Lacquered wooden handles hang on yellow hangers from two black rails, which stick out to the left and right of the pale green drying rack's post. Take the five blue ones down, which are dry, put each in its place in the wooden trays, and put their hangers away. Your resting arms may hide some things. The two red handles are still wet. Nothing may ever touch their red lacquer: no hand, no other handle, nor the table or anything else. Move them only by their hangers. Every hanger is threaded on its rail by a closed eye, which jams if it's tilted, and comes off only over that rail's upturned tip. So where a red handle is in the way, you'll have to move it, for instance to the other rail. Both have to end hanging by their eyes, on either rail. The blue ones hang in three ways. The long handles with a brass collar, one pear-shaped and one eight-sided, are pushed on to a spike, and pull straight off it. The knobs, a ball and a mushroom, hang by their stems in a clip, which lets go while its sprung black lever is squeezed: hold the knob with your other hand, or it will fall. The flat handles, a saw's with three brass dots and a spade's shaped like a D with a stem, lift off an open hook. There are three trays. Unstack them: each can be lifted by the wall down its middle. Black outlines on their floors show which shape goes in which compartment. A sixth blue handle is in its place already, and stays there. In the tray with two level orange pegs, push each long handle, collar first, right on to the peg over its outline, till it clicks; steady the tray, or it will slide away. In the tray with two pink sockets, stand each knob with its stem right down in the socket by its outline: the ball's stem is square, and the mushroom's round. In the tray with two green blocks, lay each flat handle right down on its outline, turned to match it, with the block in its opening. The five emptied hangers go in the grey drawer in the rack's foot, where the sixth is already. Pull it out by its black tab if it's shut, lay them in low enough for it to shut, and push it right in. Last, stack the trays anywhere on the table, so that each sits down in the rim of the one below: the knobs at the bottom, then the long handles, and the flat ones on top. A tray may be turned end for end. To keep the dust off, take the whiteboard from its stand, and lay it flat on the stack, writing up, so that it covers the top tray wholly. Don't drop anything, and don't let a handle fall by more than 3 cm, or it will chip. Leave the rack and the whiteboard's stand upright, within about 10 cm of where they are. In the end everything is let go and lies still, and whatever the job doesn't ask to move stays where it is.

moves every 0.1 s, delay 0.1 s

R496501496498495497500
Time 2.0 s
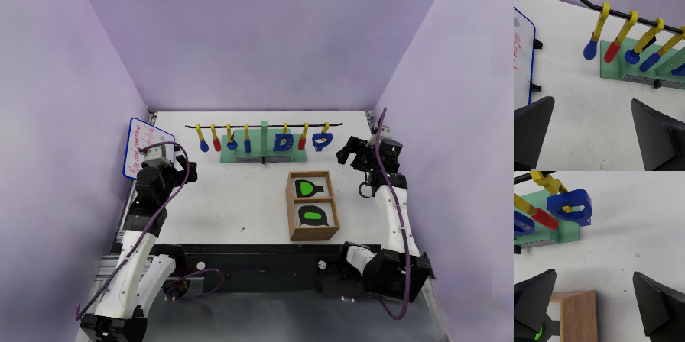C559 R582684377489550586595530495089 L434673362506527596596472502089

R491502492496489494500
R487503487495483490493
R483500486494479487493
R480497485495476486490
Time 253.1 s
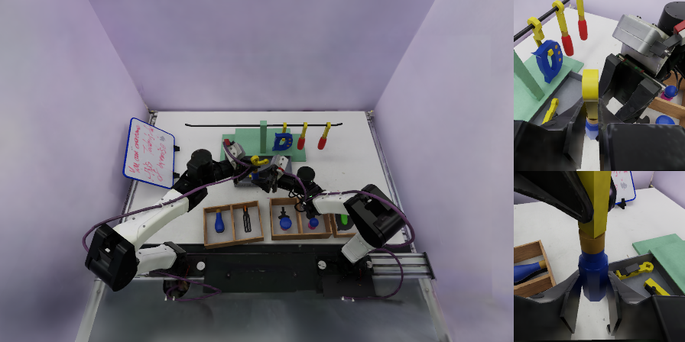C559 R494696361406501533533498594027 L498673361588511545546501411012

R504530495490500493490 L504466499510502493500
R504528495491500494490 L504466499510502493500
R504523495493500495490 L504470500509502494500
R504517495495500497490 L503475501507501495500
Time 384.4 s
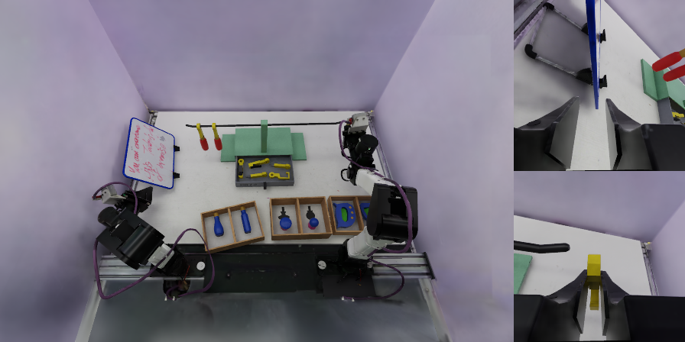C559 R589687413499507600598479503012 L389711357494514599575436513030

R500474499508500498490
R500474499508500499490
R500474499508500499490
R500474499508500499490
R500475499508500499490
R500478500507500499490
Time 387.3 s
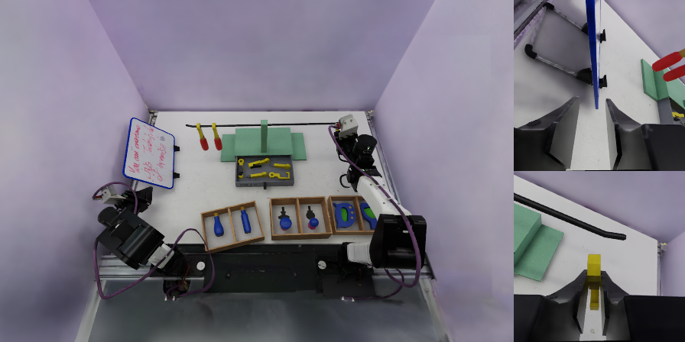C559 R576683401483521596593470523012 L389711357494514599575436513030

R463534487477485481490
R466537486476486480490
R467540485476487480490
R468540484476487479490
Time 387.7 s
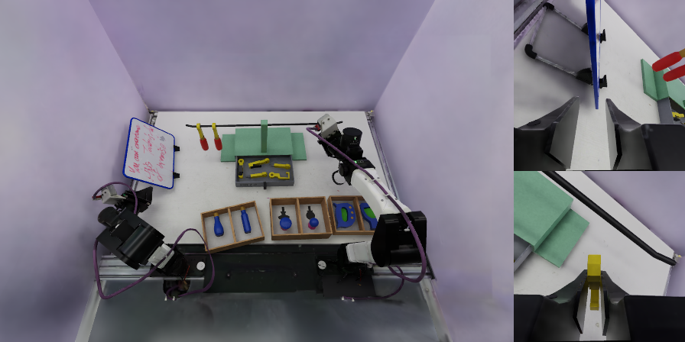C559 R561687399471540587579459545012 L389711357494514599575436513030

R469539484477488479490
R470537484477488479490
R470536483477488479490
R471535481477487478490
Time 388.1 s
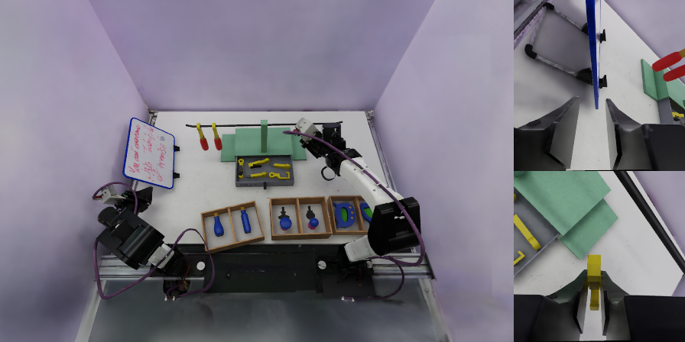C559 R548694397467558574563455563012 L389711357494514599575436513030

R472535480477487478490
R473534479477487477490
R474534478477487477490
R475533478477487477490
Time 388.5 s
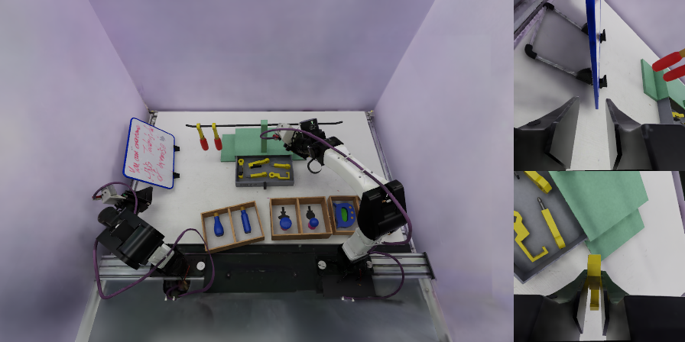C559 R538699395468573561547457577012 L389711357494514599575436513030

R476533476477486476490
R477533475477486476490
R478532474477486476490
R479531473477486475490
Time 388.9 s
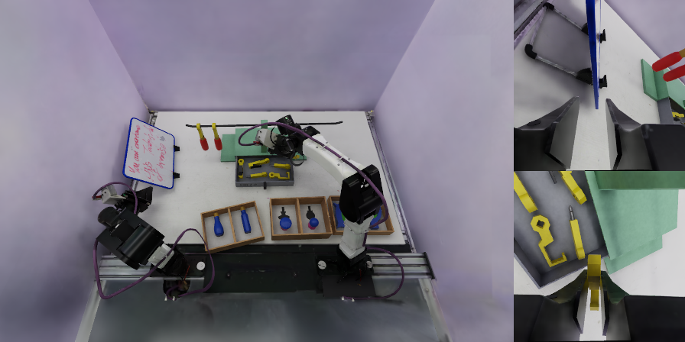C559 R524705394474587542525464590012 L389711357494514599575436513030

R481532472477486475490
R482534472477486474490
R493543474480489478490
R504550478483493481490
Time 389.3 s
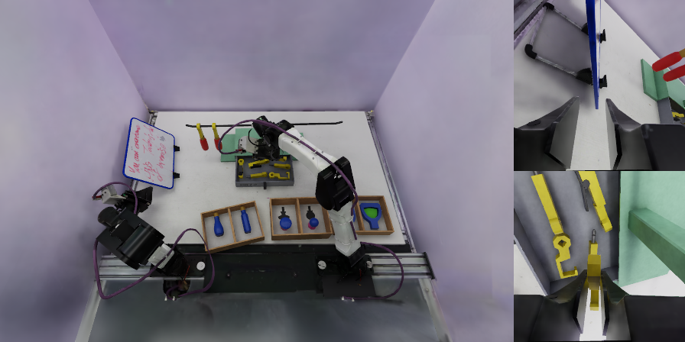C559 R511712392484595527506474596012 L389711357494514599575436513030

R515543480487496485490
R517537485491499488490
R516537487493500491490
R514531488494500492490
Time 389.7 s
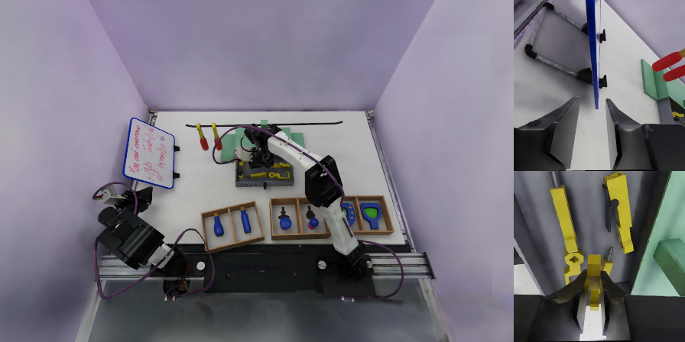C559 R510722390491598518499482598012 L389711357494514599575436513030

R512524490495500493490
R510515492496500494490
R511513492496500494490
R512513490495500493514
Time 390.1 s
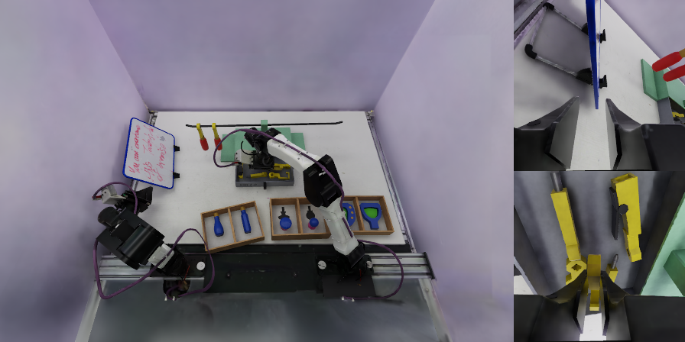C559 R510726389492598518498482598012 L389711357494514599575436513030

R512513489495500493513
R512512489495500493512
R510510490495500494500
R507506492496500496500
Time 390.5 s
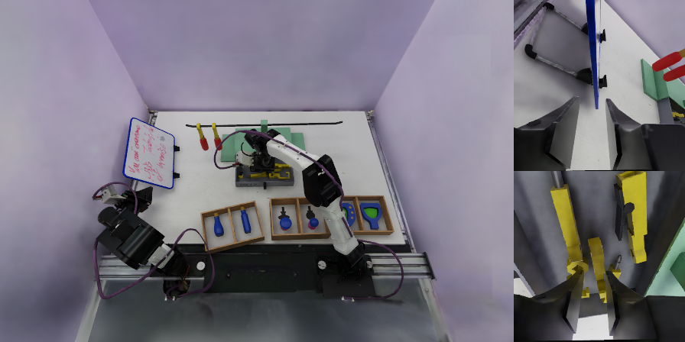C559 R511728389494598517498483599024 L389711357494514599575436513030

R504502494497500498500
R502499497
R500486497
R499473497
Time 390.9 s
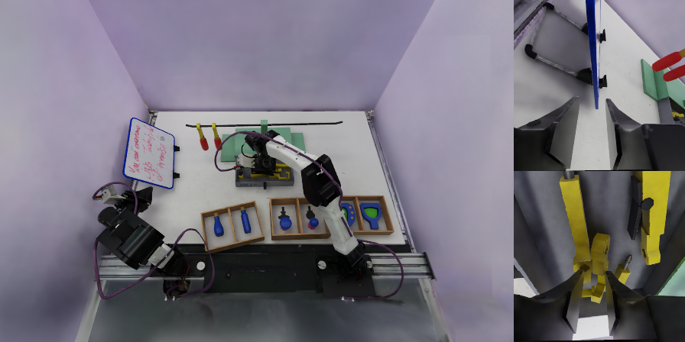C559 R513730387498599513497487599024 L389711357494514599575436513030

R498462498
R496453499502500502500
R497462500502500502500
R499474498
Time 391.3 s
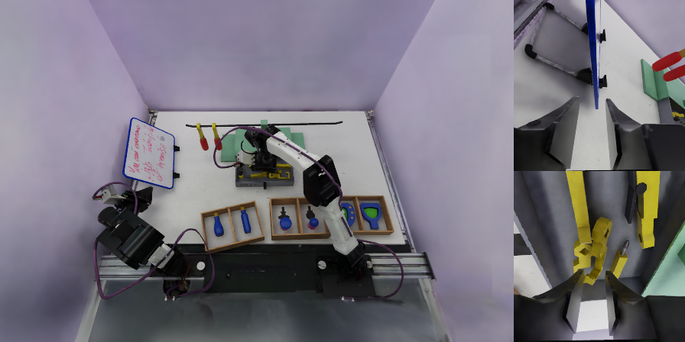C559 R514722386499599512497488599024 L389711357494514599575436513030

R499484498
R498487499
R496487502503501503500
R495487503504501504500
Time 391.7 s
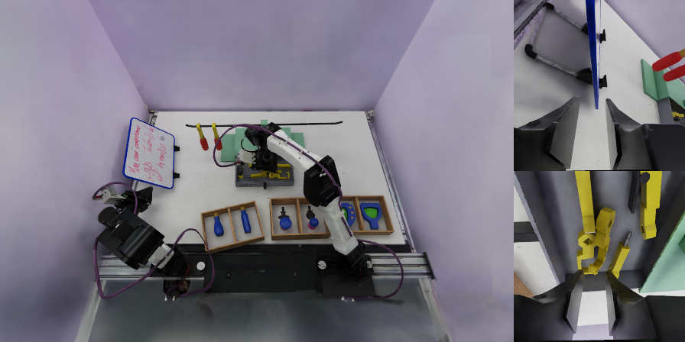C559 R515720385501599510497490599024 L389711357494514599575436513030

R495487504504501504500
R495488504504500503500
R495488503503500503500
R495490503503500503500
R497493502502500502500
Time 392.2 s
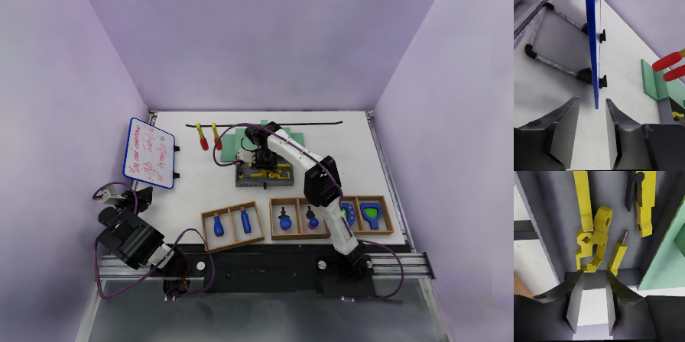C559 R514718386499599512497488599024 L389711357494514599575436513030

R498498501
R499502501
R499504501
R499504500
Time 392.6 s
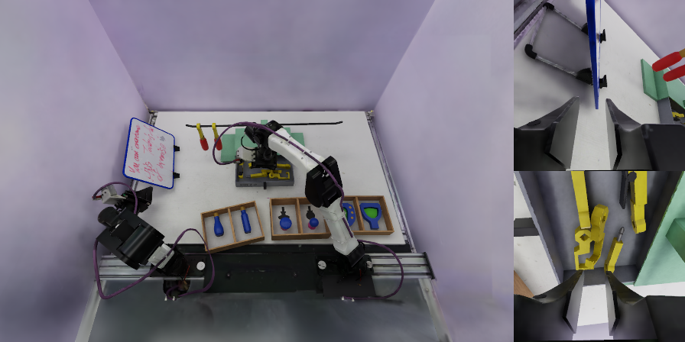C559 R514716386498599514497486599024 L389711357494514599575436513030

R499504500
R499504500
R500504500
R500503499
R500504499
R500503499
R500503496500507502500
R500504492501513505500
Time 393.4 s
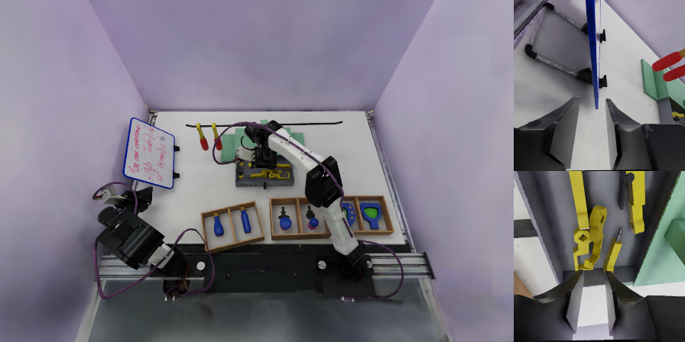C559 R513716386497599514497486599024 L389711357494514599575436513030

R500504488502520508495
R500499485503523510495
R496491488505526513494
R494488489506527514500
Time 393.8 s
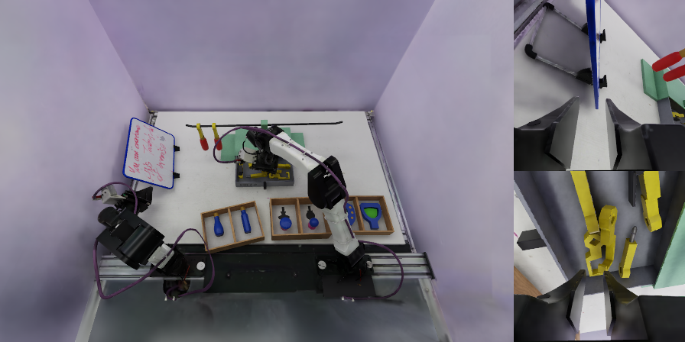C559 R515720382497599514515486598019 L389711357494514599575436513030

R493491489506528515495
R494495488505528514500
R494497488505528514494
R494496489505529514500
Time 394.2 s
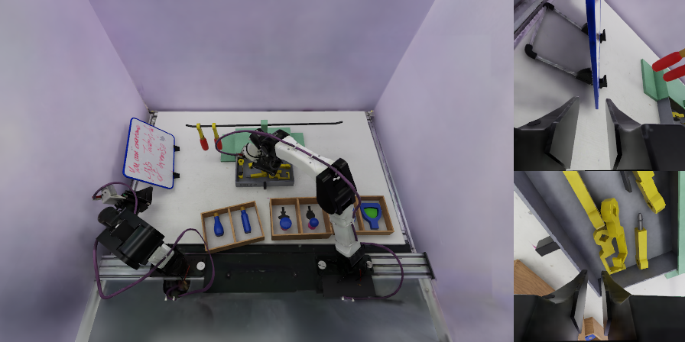C559 R514719378490597520540485590014 L389711357494514599575436513030

R495495490506529514500
R495495490506529514500
R495495491506529514500
R496495492507529513500
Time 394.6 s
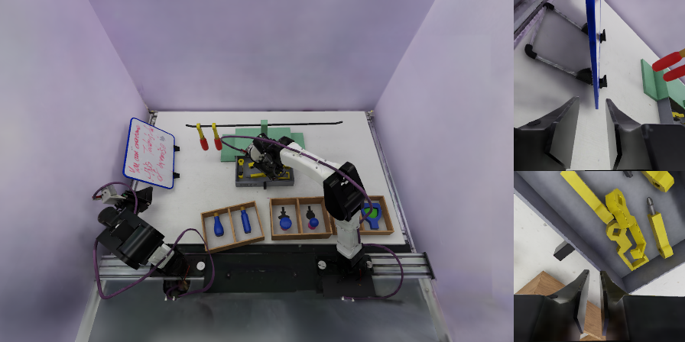C559 R513719373485596526564489576011 L389711357494514599575436513030

R497495493507530513500
R498495494507530512500
R499499494507530512495
R499503495507529512495
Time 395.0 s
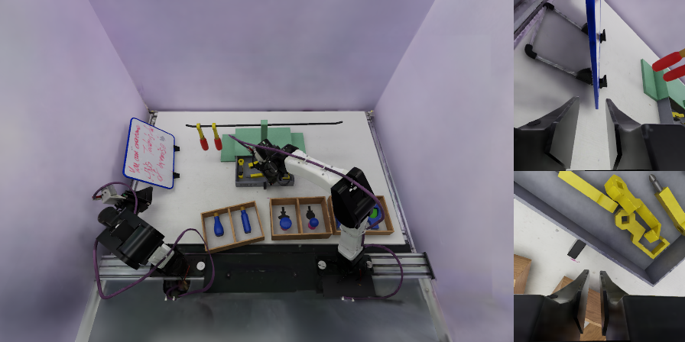C559 R512719368483593532580494560011 L389711357494514599575436513030

R500519498506522508492
R500531503506516506500
R499525508505510503500
R499523519508506503500
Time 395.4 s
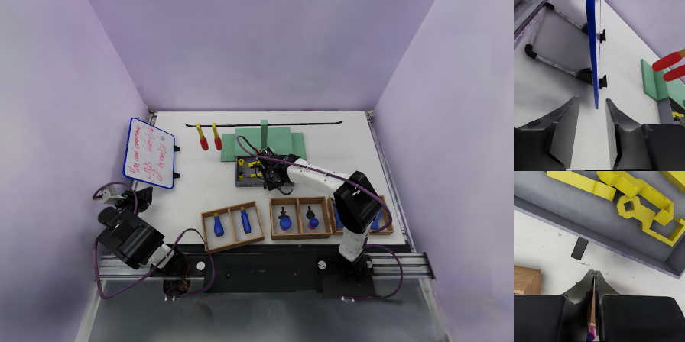C559 R512723365483591538591500541000 L389711357494514599575436513030

R498520529511504504500
R500518541516503504500
R503515548519502504500
R504507558522502505500
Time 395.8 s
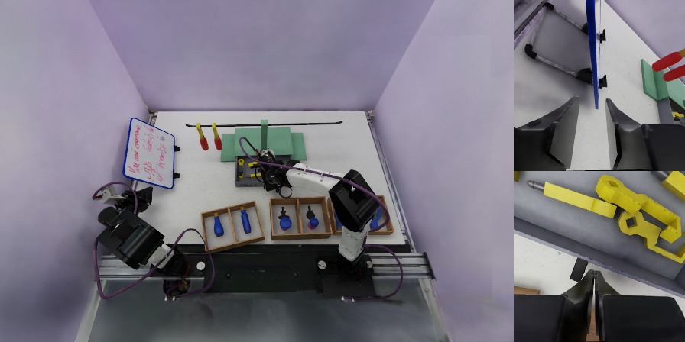C559 R510729369479587545593503538000 L389711357494514599575436513030

R504502563524502506500
R504500566525502506500
R504500564526502506500
R504500548521501503500
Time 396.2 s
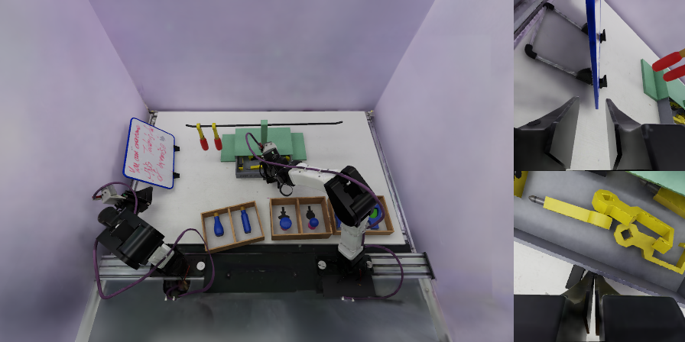C559 R509730383473576559593504537000 L389711357494514599575436513030

R505498541523501504500
R505496538526502505500
R505496538528502507500
R505494539528503507500
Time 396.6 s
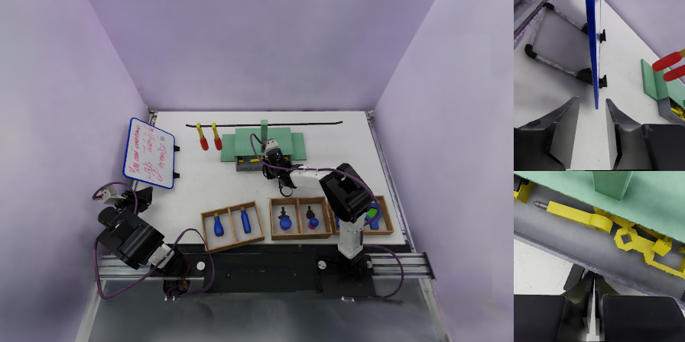C559 R509732392468564570592503539000 L389711357494514599575436513030

R506491533522504505500
R506487531517504503500
R507488527512504502500
R507489526510503501500
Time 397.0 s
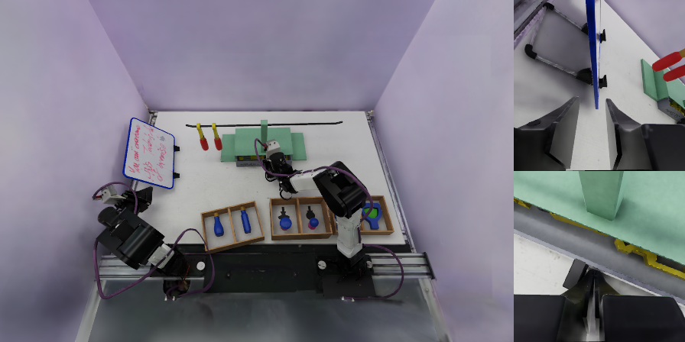C559 R508733397465552578592503539000 L389711357494514599575436513030

R507489523509503501500
R507489524508503500500
R506489524507503500500
R506489526507503500500
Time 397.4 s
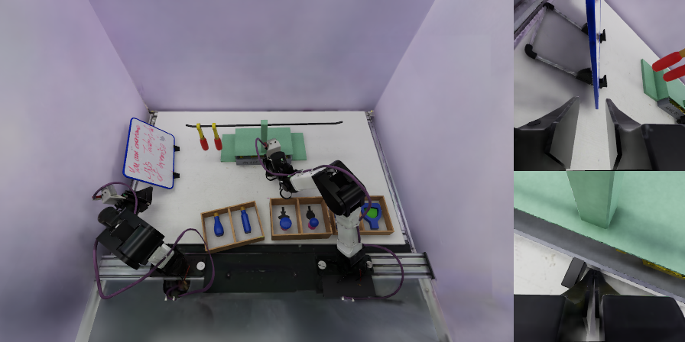C559 R508733399465550579592502539000 L389711357494514599575436513030

R506490525506503500500
R506491520506502500500
R505492516505502500500
R505494513505501499500
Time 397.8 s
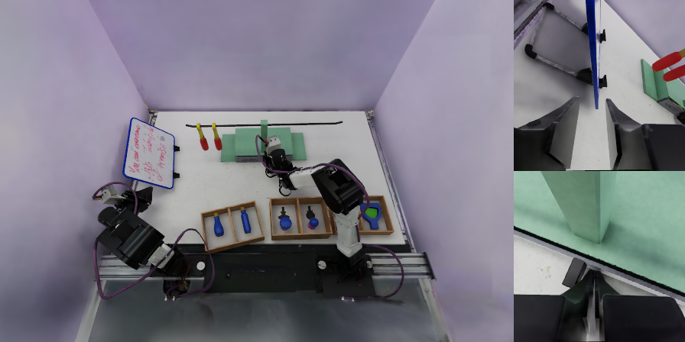C559 R508732403466549580593502538000 L389711357494514599575436513030

R505494513505501499500
R505494513505501499500
R505494513505502500500
R505494512504502500500
R504494510504502500500
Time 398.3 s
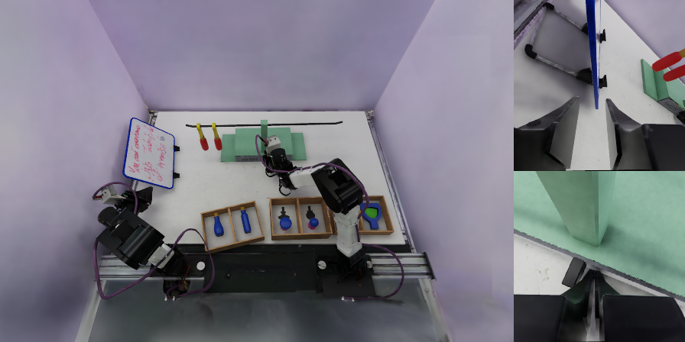C559 R509732404466549581592501538000 L389711357494514599575436513030

R503494507503501500500
R503495506503502500500
R503495506503502501500
R502495506503502501500
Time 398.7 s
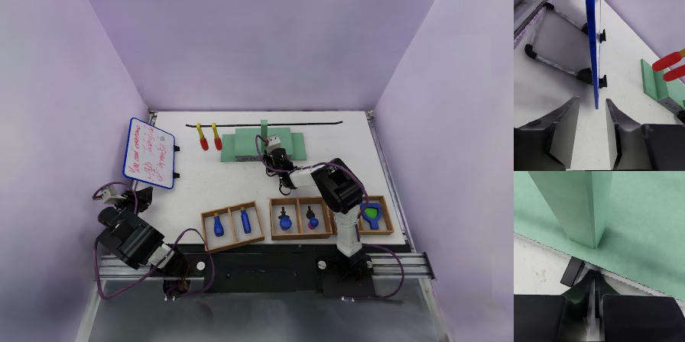C559 R509732405466548581592500539000 L389711357494514599575436513030

R502495506503502501500
R502495506503502501500
R502495506502502501500
R502495506502502501500
R502495506502502501500
R502495506502502501500
R507488493502502501500
R511482481502502501500
R508476468498502500514
R501472456494502499506
R490474450489500498506
R483489441482500495500
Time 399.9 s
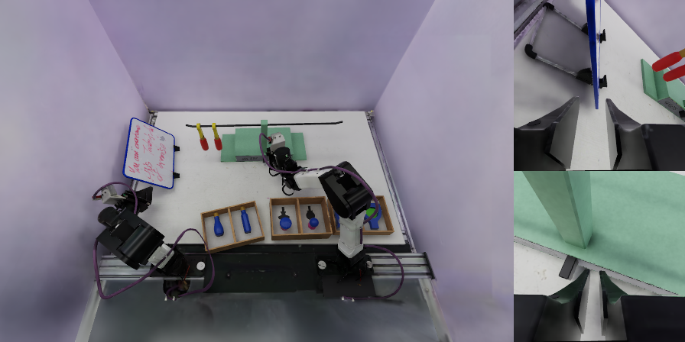C559 R512722403469542585594500534007 L389711357494514599575436513030

R482503435475500492505
R483506436473501491505
R491507445476501492500
R494505443476502492505
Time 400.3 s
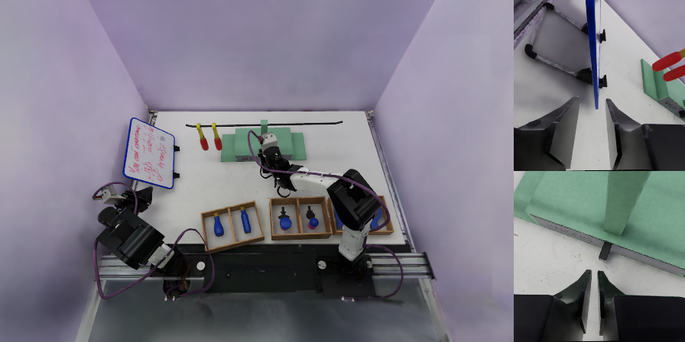C559 R504715392469552580593501535006 L389711357494514599575436513030

R495505441476503491505
R491501436474503491500
R493502442478502492500
R495505439477502491500
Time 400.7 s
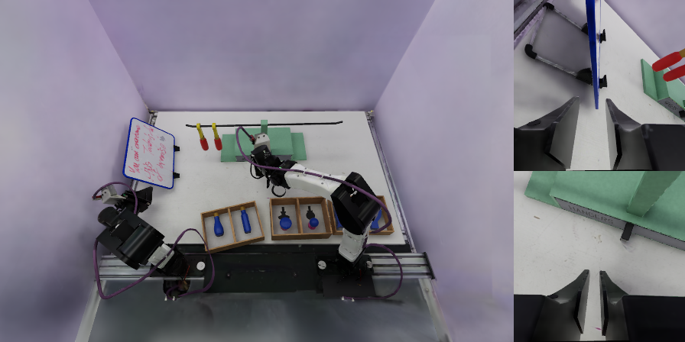C559 R497711383472563572594503534011 L389711357494514599575436513030

R499511437475503489500
R496510432474503488500
R499514441477502488500
R502524437475502486508
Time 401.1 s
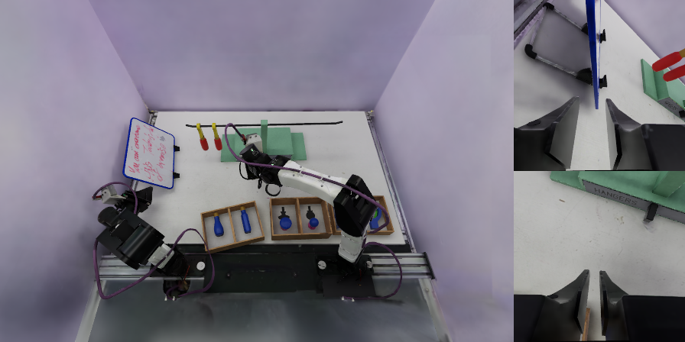C559 R490705373472571564594507533011 L389711357494514599575436513030

R505529436474503484508
R500526431472503485506
R502521439476502487500
R503523435475502487505
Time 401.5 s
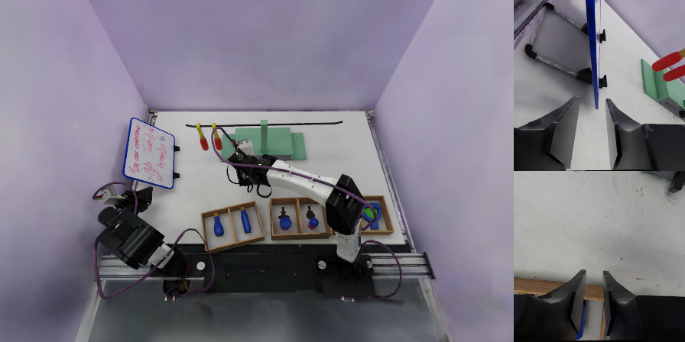C559 R485707363478581554595506530019 L389711357494514599575436513030

R505525434475502486505
R501527430473503486500
R504525437476502487500
R505525433475502486500
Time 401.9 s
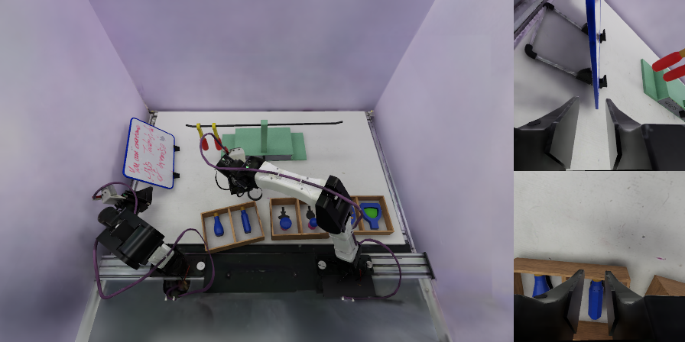C559 R479710353481588543596506529023 L389711357494514599575436513030

R507523435475502486500
R505521436476502486500
R508521438477502486500
R514517445480502486500
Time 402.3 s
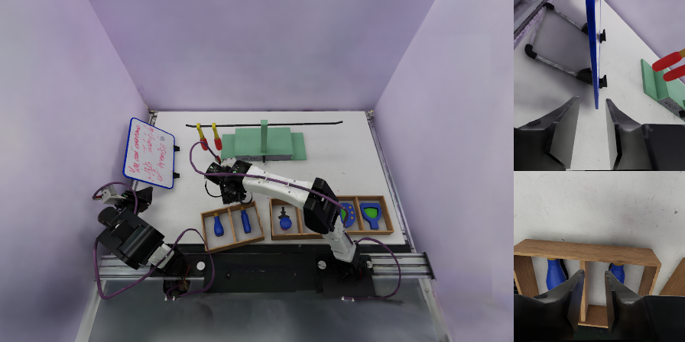C559 R473714344484594531596507527023 L389711357494514599575436513030

R517514450482502487507
R517511455483502487507
R517510456484501487505
R516511456485501487500
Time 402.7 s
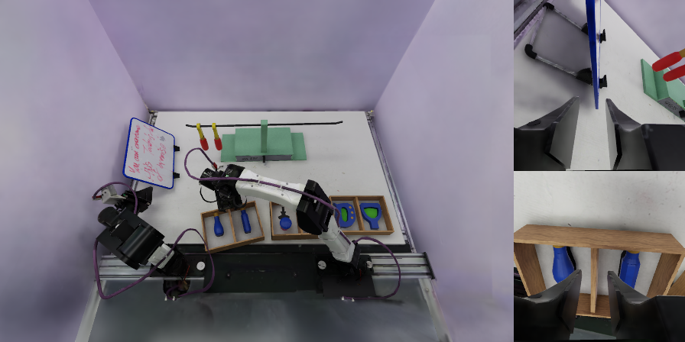C559 R471717338487596523596507526030 L389711357494514599575436513030

R519511456485501487500
R520510458486501487500
R519508460487501488500
R519508461487501487500
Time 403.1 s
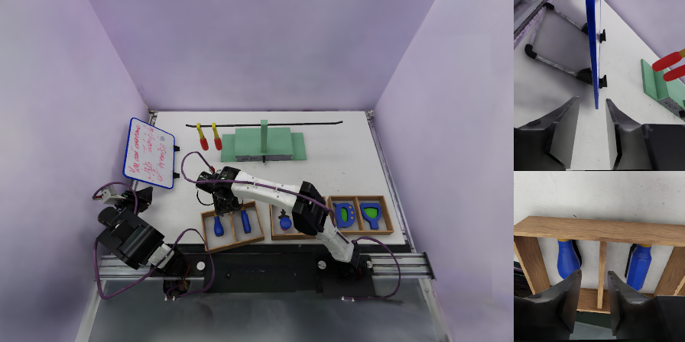C559 R469718334488598518597507525030 L389711357494514599575436513030

R520508462487500487500
R521507464488500487500
R524507467489500488500
R524505469490501488500
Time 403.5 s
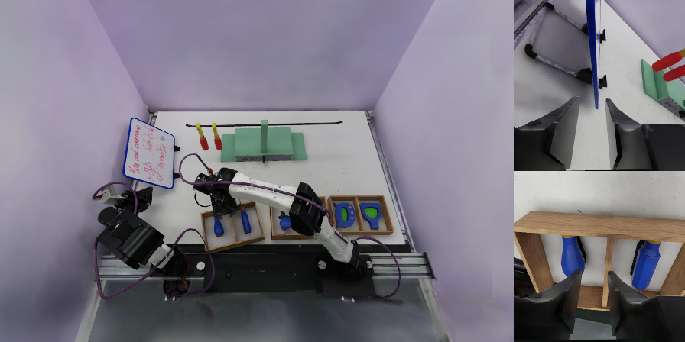C559 R468719332489598516597507525030 L389711357494514599575436513030

R524505469490500488500
R524505470491500488500
R524505472491500489500
R522504478493500489500
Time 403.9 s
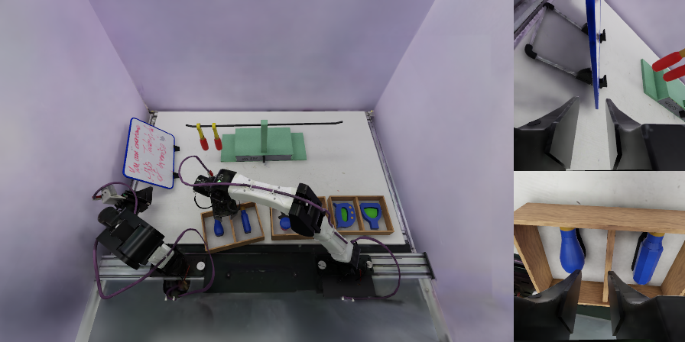C559 R468719330490599513597507525030 L389711357494514599575436513030

R521504487495501491500
R518501494497501493500
R513501497498501495500
R508499499499500497500
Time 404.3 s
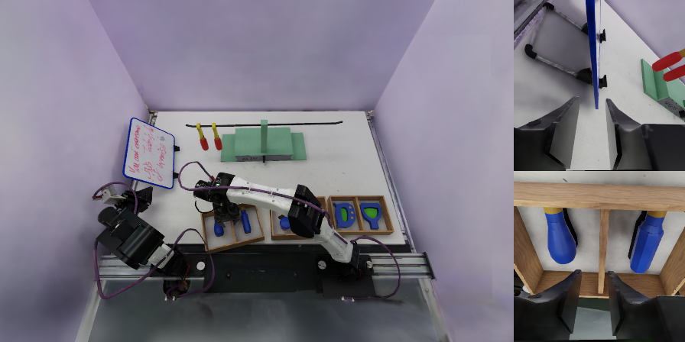C559 R472721324497600508597501524030 L389711357494514599575436513030

R503497501
R500497501
R498497502
R497497502
